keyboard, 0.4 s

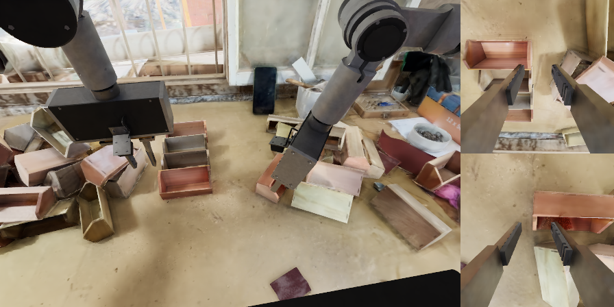R 104 370 311, -20 97 15, 51 -3 86, 36. L -183 321 323, -2 99 17, -99 1 -15, 33. Base. Head -9 43. Camera 446, 0 68 73, 100 1 0

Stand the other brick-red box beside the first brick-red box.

R> d3 f3 s4 k2 e2 l1 x2
